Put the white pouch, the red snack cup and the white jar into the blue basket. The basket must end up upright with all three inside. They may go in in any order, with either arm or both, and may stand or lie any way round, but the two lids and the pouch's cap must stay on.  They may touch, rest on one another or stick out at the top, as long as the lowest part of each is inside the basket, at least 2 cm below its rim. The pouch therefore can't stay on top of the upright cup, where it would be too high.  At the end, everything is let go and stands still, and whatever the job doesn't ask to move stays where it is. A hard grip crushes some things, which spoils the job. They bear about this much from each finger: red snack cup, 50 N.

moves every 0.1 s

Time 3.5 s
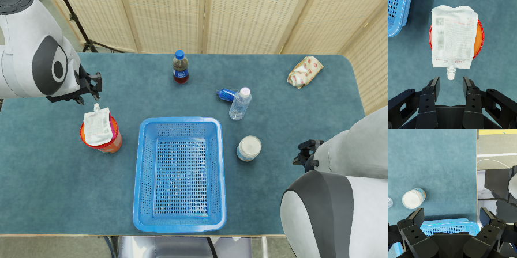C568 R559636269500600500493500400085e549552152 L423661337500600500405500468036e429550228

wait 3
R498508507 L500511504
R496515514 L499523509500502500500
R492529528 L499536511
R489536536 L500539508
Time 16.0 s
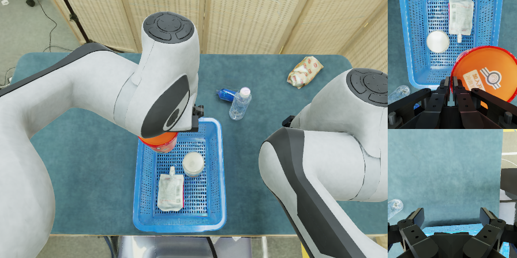C568 R559651289500600500493500400085e551544178 L491647310499600500400499500004e436545211

L517550500
L508556502
L501551502
L501541502
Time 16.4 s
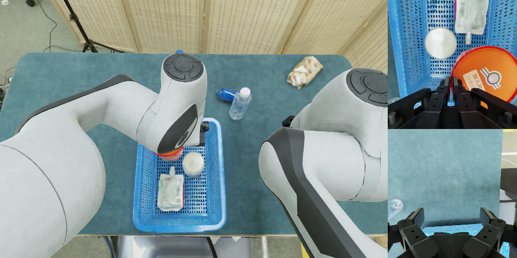C568 R559651289500600500493500400085e551544178 L495671310500600500400500499004e442549222

L501525502
L501517501
L500508501
L500503501
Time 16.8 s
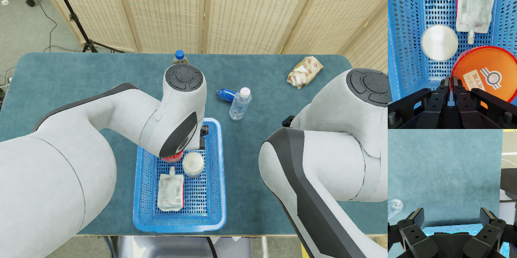C568 R559651289500600500493500400085e551544178 L496676310500600500400500499004e443550225

L500502501500500500521
L500502501500500500521
L500502501500500500519
L500502500500500500510
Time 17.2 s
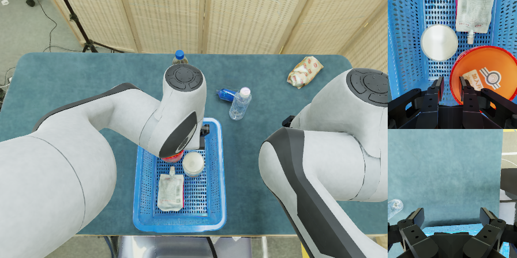C568 R559651289500600500493500400085e551544178 L496677310500600500400500499025e443550225

hold
hold
hold
L499489499
L498477497
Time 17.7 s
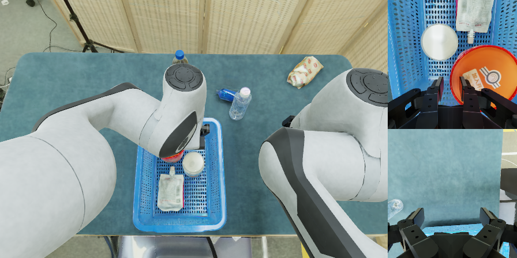C568 R559651289500600500493500400085e551544178 L496675310500600501400500499025e442550223

L489460484499500500540
L482452473499501500540
L475456463499501500540
L473464460500500499540
